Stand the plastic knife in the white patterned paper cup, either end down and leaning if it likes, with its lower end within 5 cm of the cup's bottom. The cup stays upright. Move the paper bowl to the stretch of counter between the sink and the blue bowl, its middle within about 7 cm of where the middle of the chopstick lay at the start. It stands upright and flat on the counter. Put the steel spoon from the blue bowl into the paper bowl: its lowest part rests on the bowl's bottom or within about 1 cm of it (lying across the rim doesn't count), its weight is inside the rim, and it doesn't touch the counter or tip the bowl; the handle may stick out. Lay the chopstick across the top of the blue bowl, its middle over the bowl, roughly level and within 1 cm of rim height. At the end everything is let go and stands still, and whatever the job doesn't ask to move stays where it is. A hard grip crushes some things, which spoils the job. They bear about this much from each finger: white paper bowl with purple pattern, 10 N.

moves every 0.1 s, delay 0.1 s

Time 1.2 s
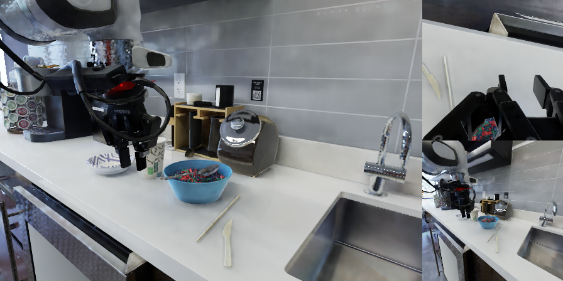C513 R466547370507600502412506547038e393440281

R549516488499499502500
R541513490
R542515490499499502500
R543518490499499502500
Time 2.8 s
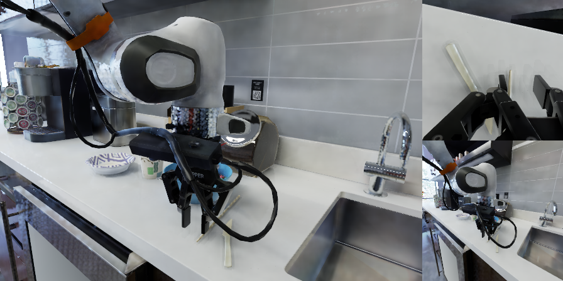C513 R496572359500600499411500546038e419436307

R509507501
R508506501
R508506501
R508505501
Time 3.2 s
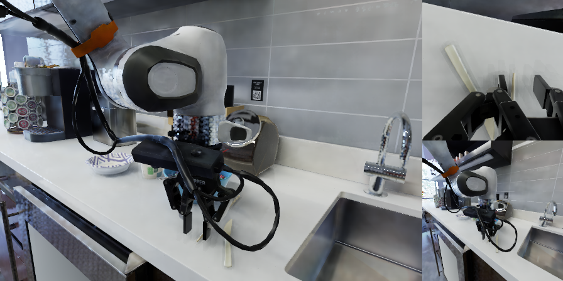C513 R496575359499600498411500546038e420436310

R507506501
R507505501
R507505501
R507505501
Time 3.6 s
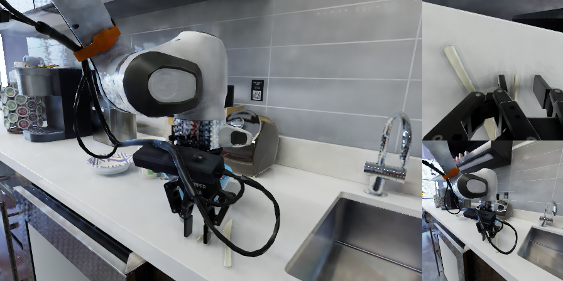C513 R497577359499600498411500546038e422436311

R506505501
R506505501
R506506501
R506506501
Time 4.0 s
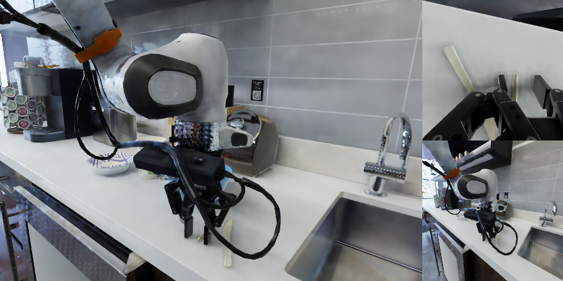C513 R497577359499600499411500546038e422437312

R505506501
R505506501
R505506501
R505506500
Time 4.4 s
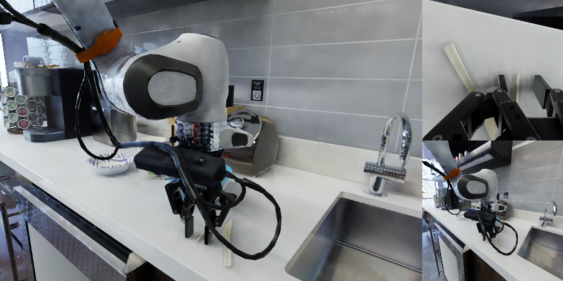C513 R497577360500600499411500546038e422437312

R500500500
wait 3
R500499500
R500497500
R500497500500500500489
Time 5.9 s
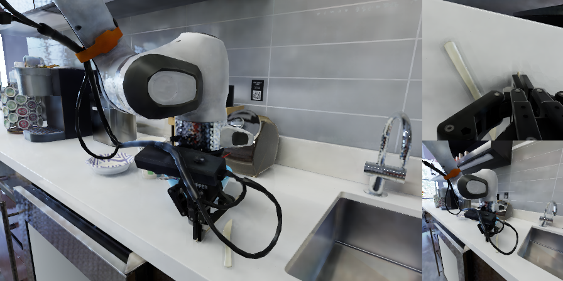C513 R498577360500600500411500546005e422437312

R499493499
R499488499
R499483499
R499471500
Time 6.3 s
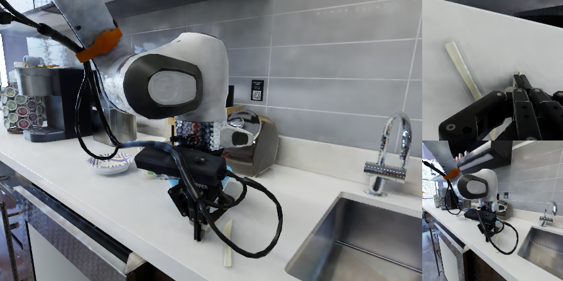C513 R498577360500600500411500545003e422436311

R498459501
R496444503
R494433505500503501498
R488431516500507501498
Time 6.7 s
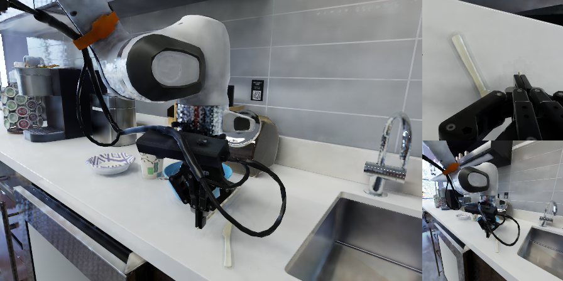C513 R498571361500600500410500544003e419436308

R483434526500511500498
R480450530499513500498
R480466529498513500498
R482479525498512501498
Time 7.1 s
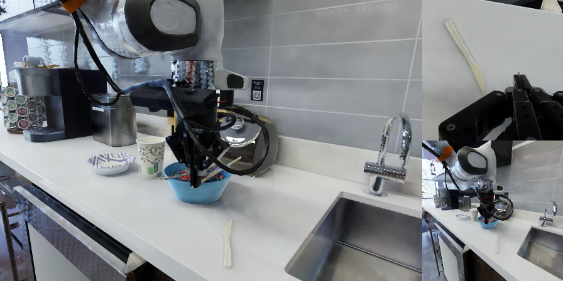C513 R495553369501600501415500552003e412435301

R485485520498511501498
R488488515498509502498
R490488513499508502498
R492489511499507502498
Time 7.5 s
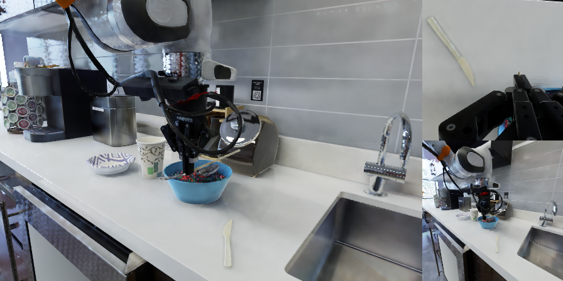C513 R491550375501600501419501559003e410435301

R492490511499507502498
R492490510499506502498
R492491511498506502498
R492491511498506502498
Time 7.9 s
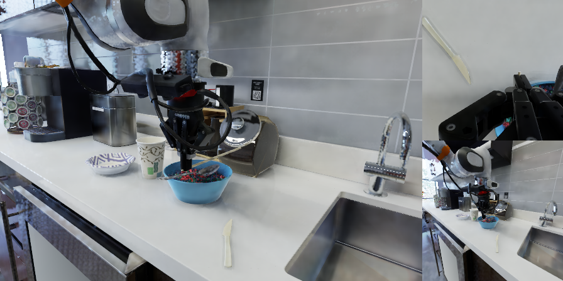C513 R490549378501600501422500563003e410435301

R493491509498505502498
R494492506499504502498
R496492503499503502498
R496493502499503502498
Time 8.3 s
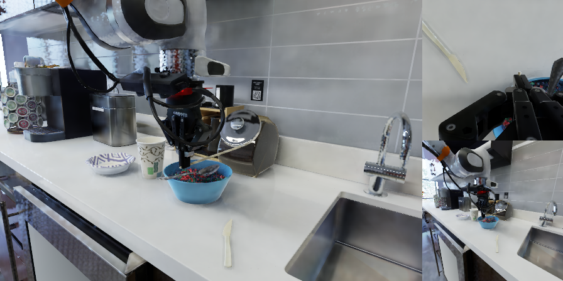C513 R489549380502600501424501564003e410435302

R496493502499502502498
R496493502499502502498
R497493502
R498495501
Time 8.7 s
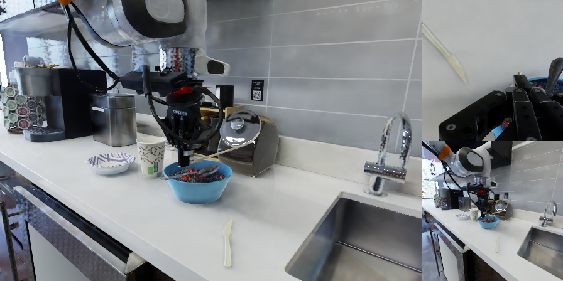C513 R489548380501600501424500565003e410435302

R499497500
hold
hold
hold
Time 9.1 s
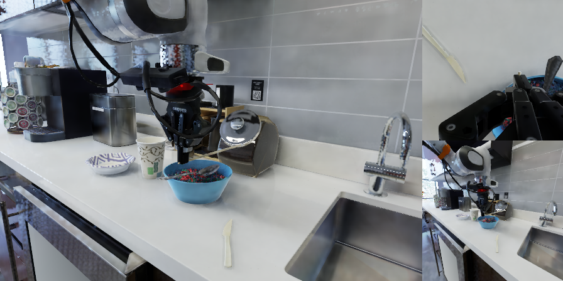C513 R488547380500600500425500566003e410435302

hold
R497510505500502500498
R495518509500503500498
R494522511500504500498
R496525511
R498525509
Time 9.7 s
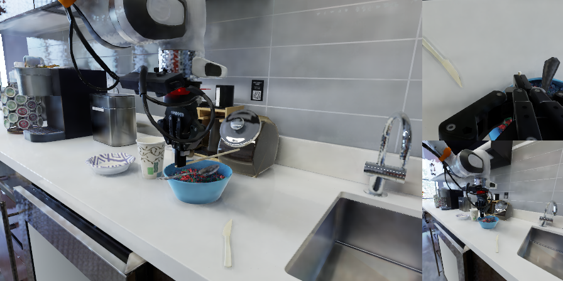C513 R486550382498600499427500568003e411435304

R500522507
R500519506
R500516505
R499513505502501498498
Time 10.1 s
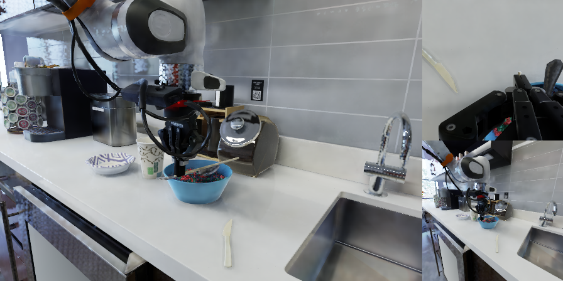C513 R486555383498600498428500569003e413435308

R499513504
R500513504
R500512504
R500510503
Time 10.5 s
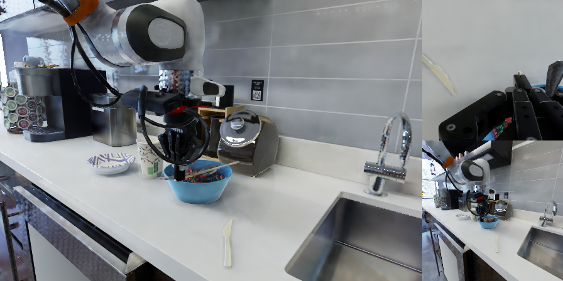C513 R486558383498600498428500570003e414435309

R500507503
R500505503
R500504503
R500504503
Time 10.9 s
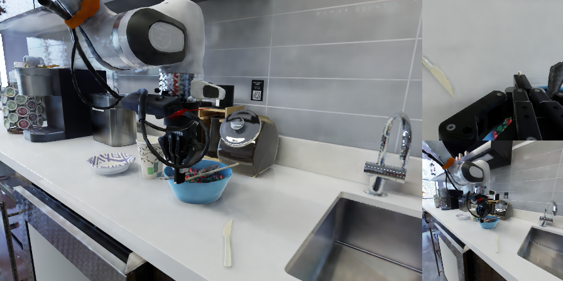C513 R486559384498600498428500570003e415435310

R499504502
R499503501
hold
hold
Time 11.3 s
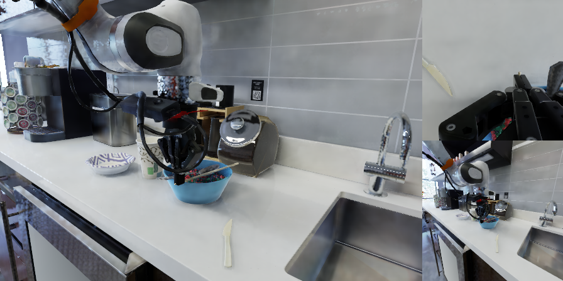C513 R486560384500600500428500570003e415435310

hold
hold
R501499499500500500515
R501499499500500500515
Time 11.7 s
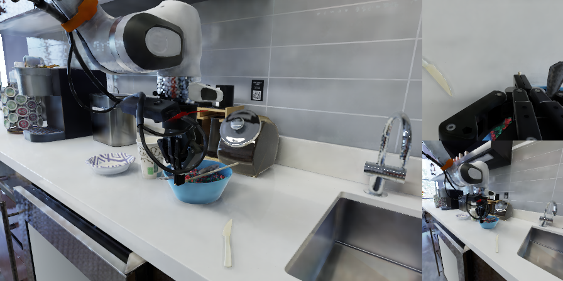C513 R486560384500600500428500570003e415435310

R501499499500500500513
hold
hold
hold
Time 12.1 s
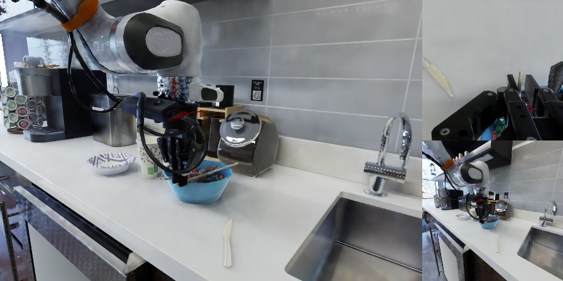C513 R486560384500600500428500570018e415435310

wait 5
R502484497
R504468494
R511467483499491500500
R517470471499483500500
R521484463498476500500
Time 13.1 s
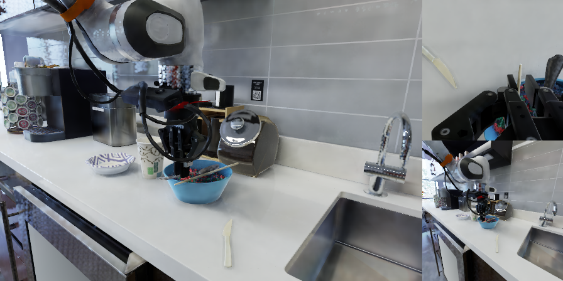C513 R488554383500600501426499567018e413435306

R523496458498473501500
R523504458497472501500
R522508458497471501500
R521509458497471500500
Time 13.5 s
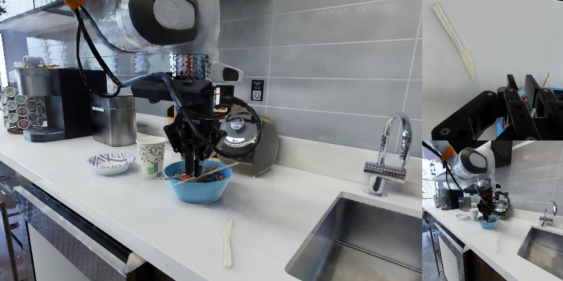C513 R494551375500600502414499550018e412435302

R522509459497470500500
R523513459498471500522
R525517458498471499522
R521516468498478499518
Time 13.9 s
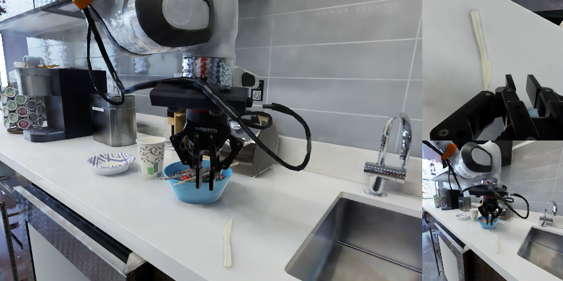C513 R501554362499600501402499521026e414435300

R519526473498485499509
R517534477498490499500
R517541478498493499500
R515536481498495499500
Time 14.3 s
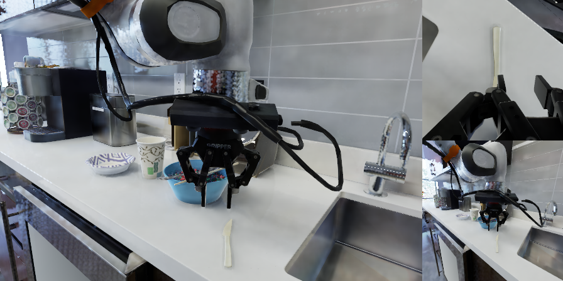C513 R505559355499600501400499507040e416435302

R513533484499496500500
R512529487
R511526488
R510521490
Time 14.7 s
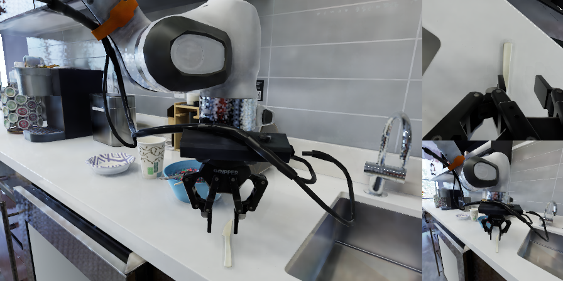C513 R508568351499600500400499504040e421436307

R508519492
R506517495
R505514496
R504513496
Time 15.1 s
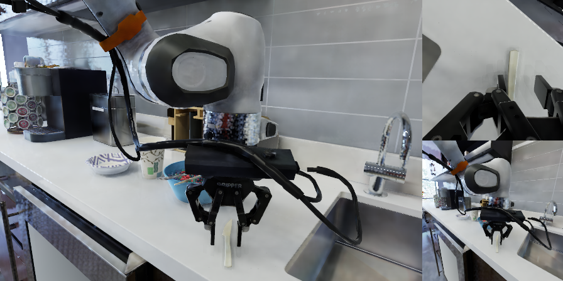C513 R509573349499600500400499504040e424437310

R504513496
R504512496
R503511497
R503510497
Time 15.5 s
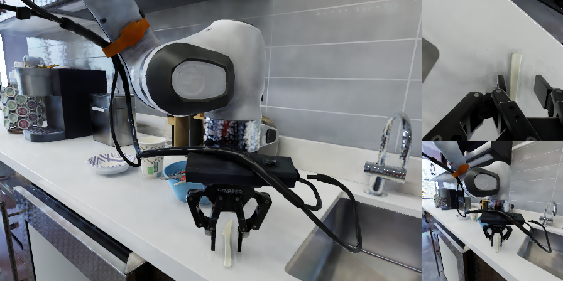C513 R509575349499600500400499504040e425437312

R503509497
R503508497
R503508497
R503507497
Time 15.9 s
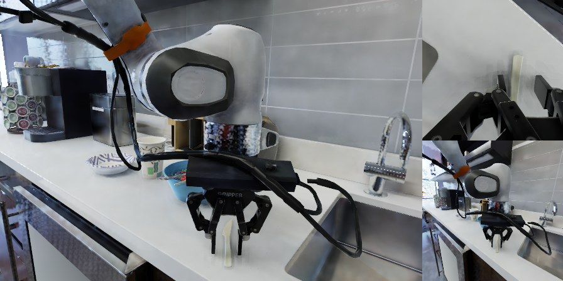C513 R509576349499600500400499504040e426437313

R503507497
R503507497
R502506497
R502506497
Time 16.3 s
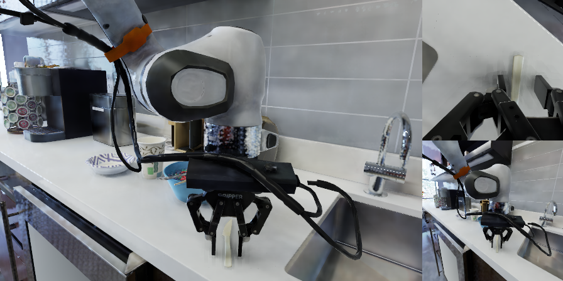C513 R509577349499600500400499504040e426438313

R502505498
R502504498
R502503498
R501502499
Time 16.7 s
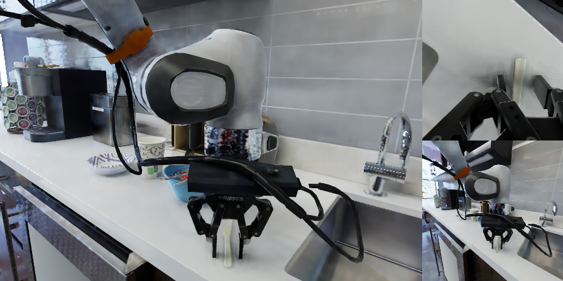C513 R510578349500600500400500503040e427438314

R500502500
R500502500
R500502500
R500502500
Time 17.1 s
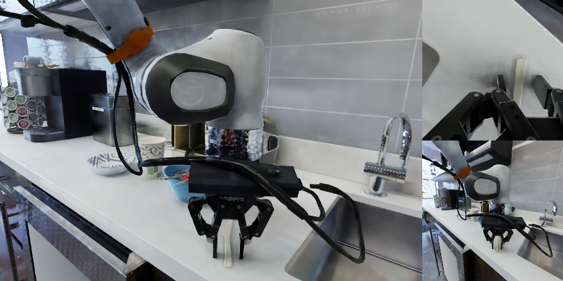C513 R510578348500600500400500503040e427438313

R500502500
R500502500
R500502500
R500502500
R500502500
R500500500
R500497500
R500497500499500500487
R500496500499500500487
R499493499499500500481
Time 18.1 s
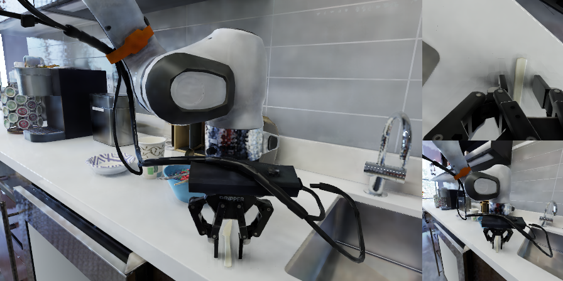C513 R510577349500600500400500503032e427438313

R498490498499500500491
R498490498499501500483
R500500500500500500492
R500500500500500500493
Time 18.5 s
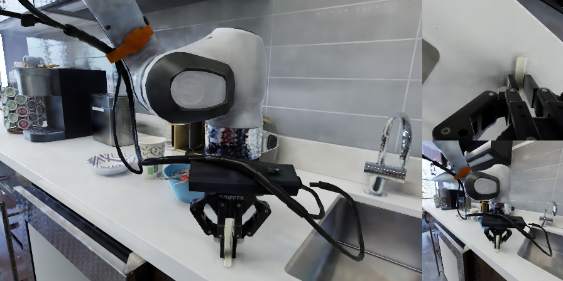C513 R510577349500600500400500502013e427438313

hold
hold
R500498499500500500490
R500497499499501500490
R500495499499501500490
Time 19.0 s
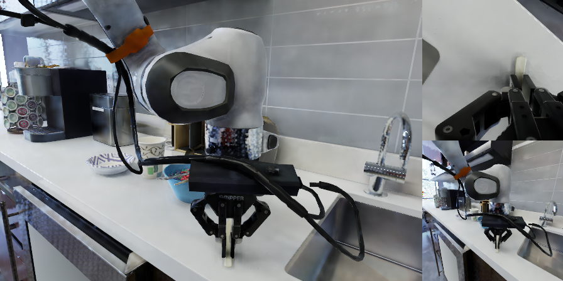C513 R510577349500600500400500502011e427438313

R500493499
R500488499
R500483499
R500468500
R498453502
R495432505499501500490
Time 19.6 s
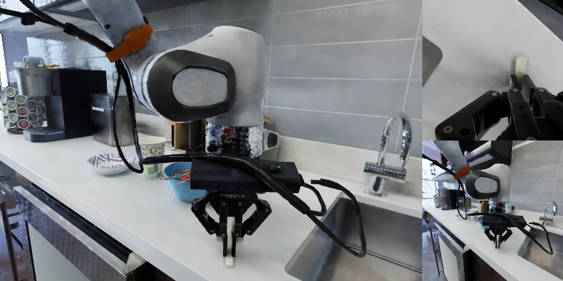C513 R511576349500600500400500501011e426437312

R492417508499500499490
R486414517495497496490
R480416524490494494490
R475425532486491492490
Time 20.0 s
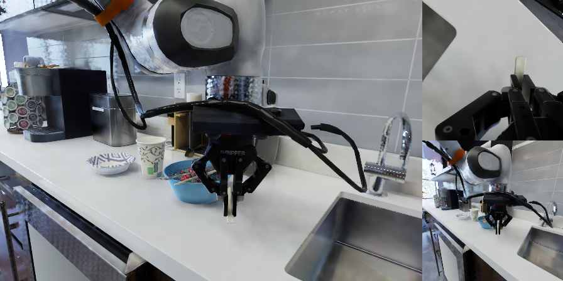C513 R510557354502600497400502497011e418436304

R473433537483489490490
R474439538481488489490
R476441538480488488490
R478443538480488487490
